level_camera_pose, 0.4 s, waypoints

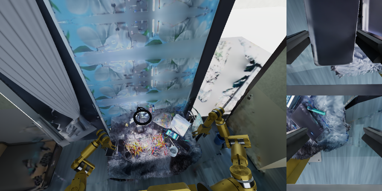R 496 1156 548, 0 100 3, 100 0 8, 91. L -381 1288 482, -1 100 -1, 99 0 -12, 79. Camera 1318, -2 71 70, 100 3 0
R624789387500600503600500508091 L405822370499600499599500488079

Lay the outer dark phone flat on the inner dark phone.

R624789388500600503600500508091 L416822374500600500600500497072
